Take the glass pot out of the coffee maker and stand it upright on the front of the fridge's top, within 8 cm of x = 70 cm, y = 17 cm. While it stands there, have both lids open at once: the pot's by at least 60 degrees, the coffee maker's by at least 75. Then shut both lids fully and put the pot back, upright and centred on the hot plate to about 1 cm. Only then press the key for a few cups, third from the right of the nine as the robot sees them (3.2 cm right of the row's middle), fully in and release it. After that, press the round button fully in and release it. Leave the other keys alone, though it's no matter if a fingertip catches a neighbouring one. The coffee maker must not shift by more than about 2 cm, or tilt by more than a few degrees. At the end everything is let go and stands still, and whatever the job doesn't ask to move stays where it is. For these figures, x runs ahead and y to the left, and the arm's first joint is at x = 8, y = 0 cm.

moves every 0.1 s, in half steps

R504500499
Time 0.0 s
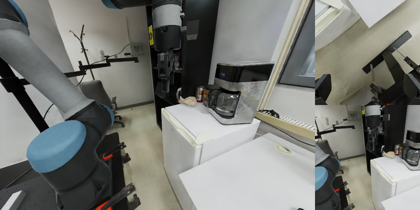C525 R507528334500600501472501404085

R516500501498498497500
R534502503493496493500
R554502506488492487500
R573504509485490483500
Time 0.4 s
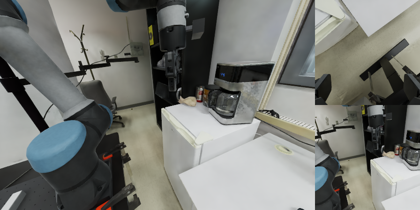C525 R514528335505600496475498403085

R588502515483488480500
R602504525481488477500
R611502538480488473500
R618504550479488468500
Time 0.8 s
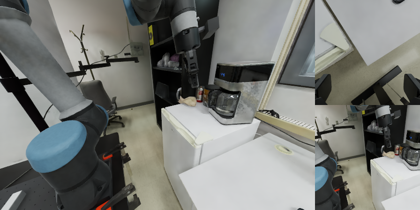C525 R533528339522597486481490402085

R620502563481488464500
R619504579482488461500
R613504594483488460500
R603504608485488459500
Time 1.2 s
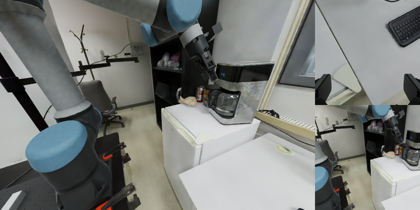C525 R552528351543588478484484403085

R589506619489490458500
R575508626493492456500
R556510632495494456500
R539512632497494458500
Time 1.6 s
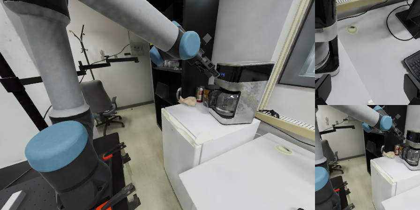C525 R567529376569569477485483403085

R521516631501496460500
R503520624503496460500
R489522617506498464500
R478522605508498467500
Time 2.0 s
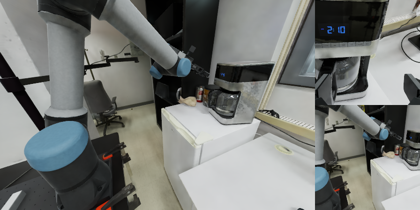C525 R568531398584551480483489402085

R469524594509498471500
R463526579508498474500
R463526564508500480500
R468522551507500483500
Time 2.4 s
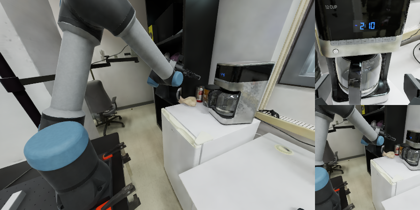C525 R562535412591538483483497402085

R474518536506500488500
R484512522503500493500
R491508509
R497504502
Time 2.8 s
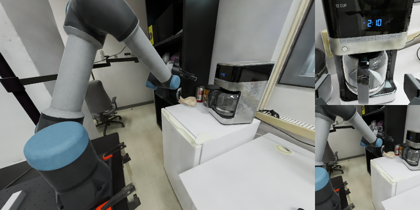C525 R559536416593534484483500402085

R498504501
R498504501
R500504500
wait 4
R546528501
R648590496501504504500
R738650478500506507500
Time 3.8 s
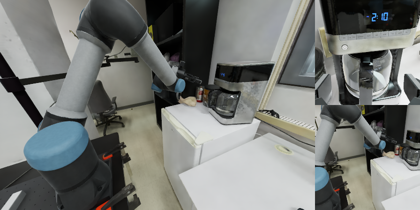C525 R574546416592536483482500402085

R681616477502506506500
R623584472
R545530487
R536522489
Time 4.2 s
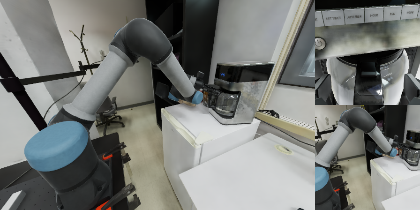C525 R596561412591537481480500402085

hold
R502496499
R500496500
R500496500
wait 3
R500498500500500500460
R500498500500500500460
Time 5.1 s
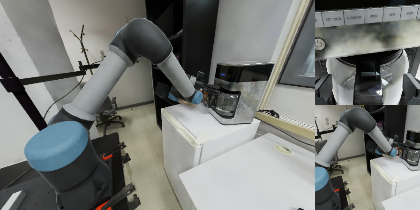C525 R596560412591537481480500402075

R500498500500500500460
R500500500500500500460
R500500500500500500460
R500500500500500500460
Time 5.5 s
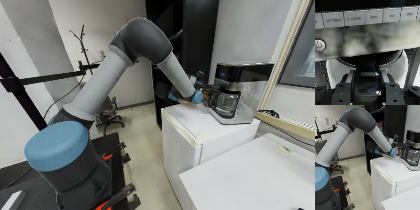C525 R596560412591537481480500402027

R500500500500500500473
R500500500500500500472
R500500500500500500472
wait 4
R500496500
R500490500499500498490
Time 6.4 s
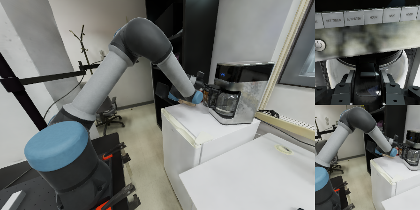C525 R596560412591537481480500402027

R500490500
R500494500
R501496502
R501496502
R500496500
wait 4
R488498501
R477498499
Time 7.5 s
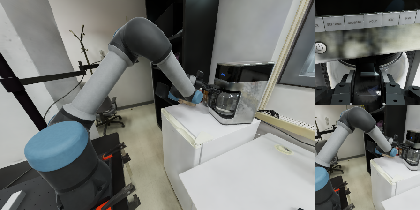C525 R595559412591537481480500402027

R467498499
R466498497
R464500499
R466500497
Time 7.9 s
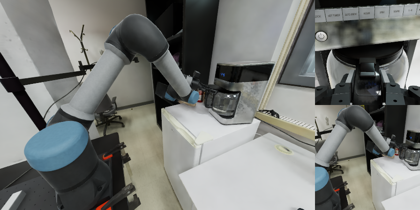C525 R589559411591537481480500402027

R466500497
R466500497
R474500499
R474500499
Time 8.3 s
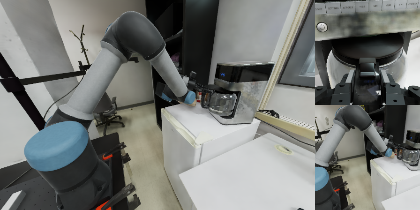C525 R584559411591537481480500402027

R473498497
R466500497
R466500497
R464500499
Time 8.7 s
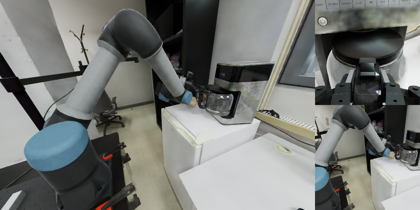C525 R578559411591537481480500402027

R464500499
R464500499
R466500497
R476500498
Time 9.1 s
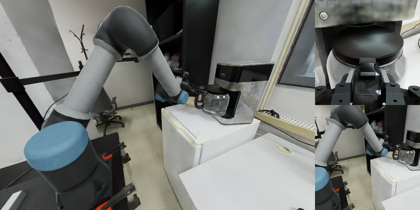C525 R572559411591537481480500402027

R476500498
R473502497
R465502496
R465500496
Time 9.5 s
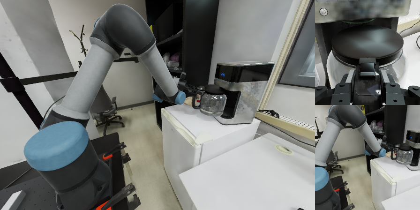C525 R567559410591537481480500402027

R465500496
R466500497
R466502497
R466500497
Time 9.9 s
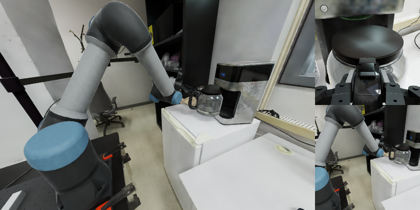C525 R561559410591536481480500402027

R476502498
R476502498
R473504497
R465504496
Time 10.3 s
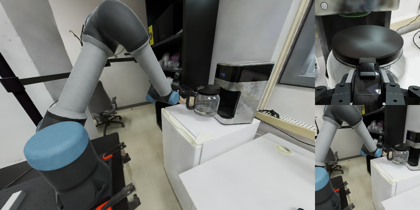C525 R557559410591536481480500402027

R465502496
R468506496
R468512496
R473514497
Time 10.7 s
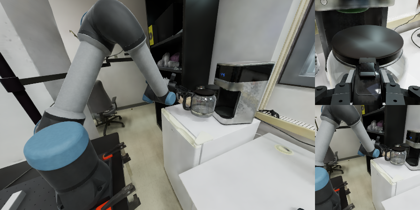C525 R551560409591536481480500402027

R475518496
R475520496
R472524496
R470524497
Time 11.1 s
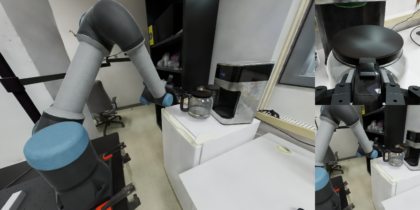C525 R547563409591536481480500402027

R470526497
R470526497
R475526496
R483528497
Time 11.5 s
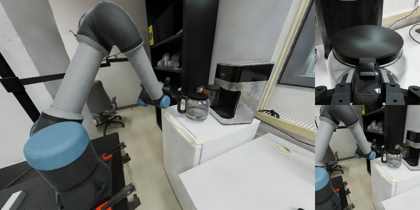C525 R542566408591536481480500402027

R489530498
R493530497
R496528498
R498522497
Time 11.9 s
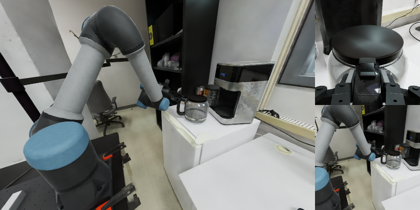C525 R541569408591536481480500402027

R499518498
R499516498
R499516498
R499514498
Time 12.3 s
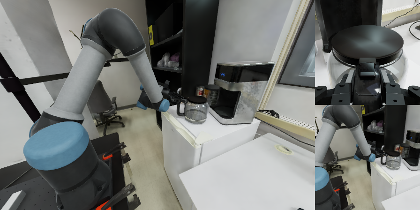C525 R541571408591536481480500402027

R499510498
R499510498
R499508498
R499508498500500500540
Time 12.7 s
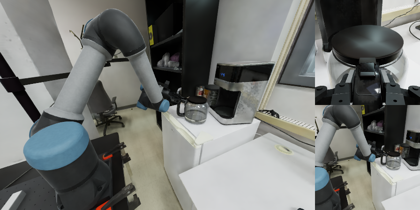C525 R541572408591536481480500402027

R499506498500500500540
R499504498500500500540
R500504500498500501540
R494492502498500501534
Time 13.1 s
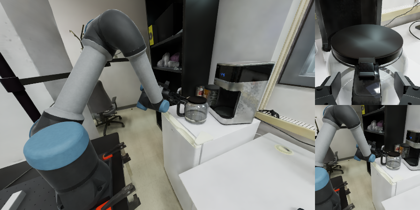C525 R541572408591536481480500402063

R487482502498500501522
R482472503500500500509
R482470503
R482468506
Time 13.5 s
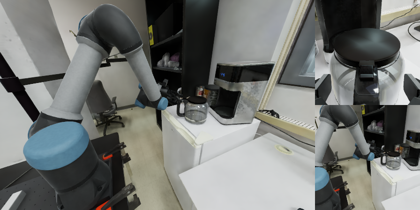C525 R538568409591537481480499402085

R481468504
R481468504501500502500
R484470502
R491480501
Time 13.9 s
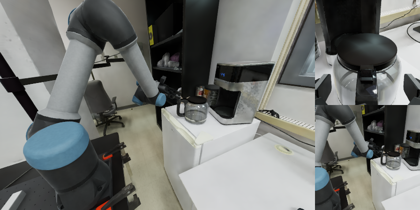C525 R535563409591537481480499402085

R496490501
hold
hold
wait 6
R510498493498488501500
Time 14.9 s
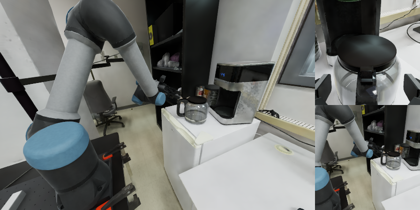C525 R535562409591537481480500402085

R518498484497476500500
R521498482497472500500
R521498482497472500500
R523500481496470501500
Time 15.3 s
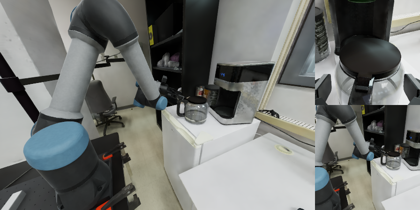C525 R538562407593537497497498400085

R523498481494472499500
R523498481496472498500
R523496481497472500500
R522496479497472500500
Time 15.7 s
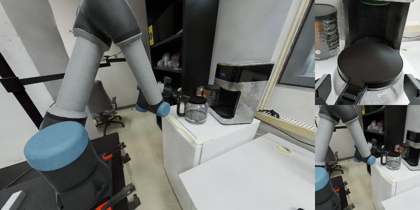C525 R542562403592537513515496401085

R521496482496472501500
R522498479496470498500
R524496478496470498500
R520500483497476500500
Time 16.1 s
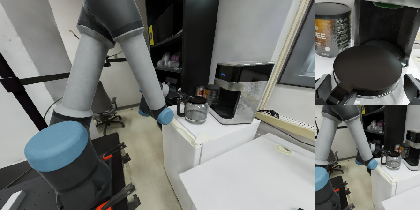C525 R546562400588537528533494406085

R515502489497482500500
R510512493498488501500
R509518496499492498500
R506524498
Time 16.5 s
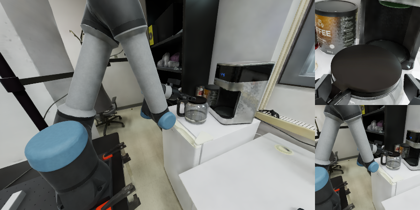C525 R547563399586537535540493409085

R504524499
R502520499500498500500
R504520499
R504514499500494500500
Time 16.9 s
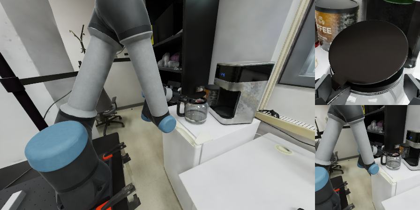C525 R547566399586537536541493409085

R506510501498490501500
R507506503498480501500
R509506506498472501500
R510504507500468500500
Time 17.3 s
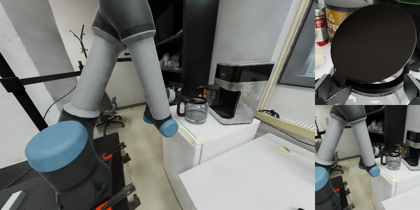C525 R549567400580537547553493415085

R510502507500468500500
R509500506500470500500
R509500506500470500500
R501490504500482500500
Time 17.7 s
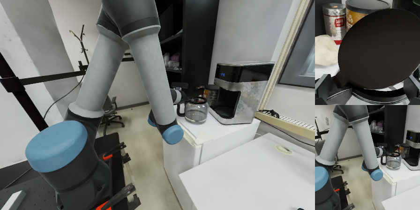C525 R550567402570537561568493427085

R495478504500492500500
R492474503
R489476505
R483480507
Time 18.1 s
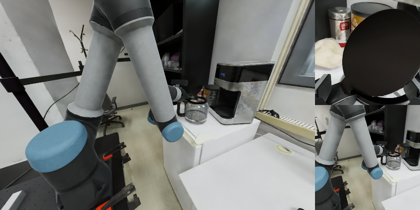C525 R548563402569537562569493428085

R485484506
R484486505
R481486504
R484488505
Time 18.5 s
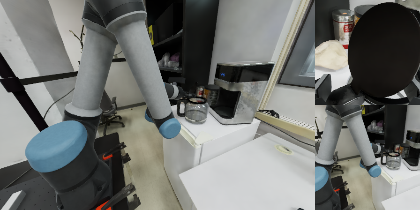C525 R545560403569537562569493428085

R481490504
R478490504
R478490504
R487494502
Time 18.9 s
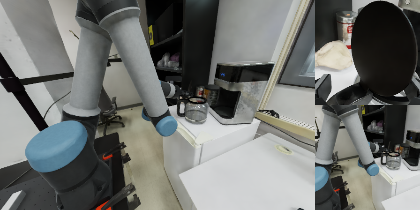C525 R541558404569537562569493428085

R494500502
R496500501
R502488496
R507476493
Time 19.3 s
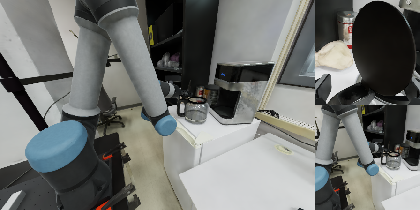C525 R541557404569538562569493428085

R509472491
R506472495
R505470496
R504464499
